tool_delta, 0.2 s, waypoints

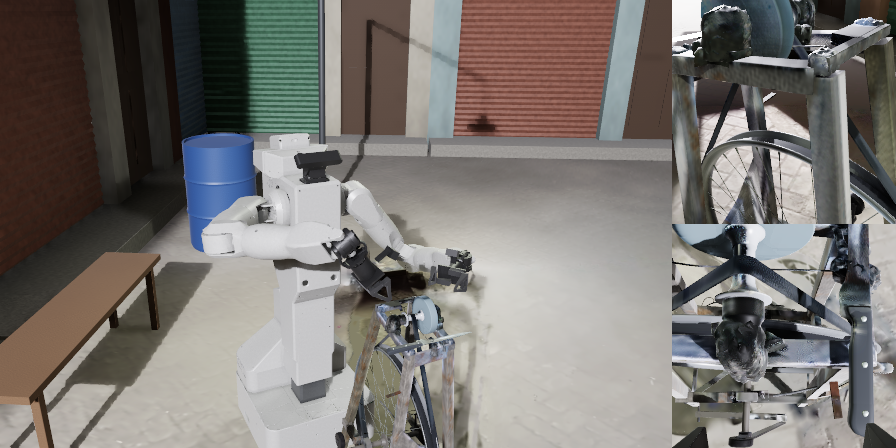R 133 764 1511, 53 82 22, 38 0 -93, 59. L 367 900 1843, -51 6 -86, -86 0 52, 89. Base. Head 0 41. Camera 1840, 0 34 94, 100 0 0

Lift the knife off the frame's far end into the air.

R481532523499498502501 L501500499501499500501 B500500500 E500500
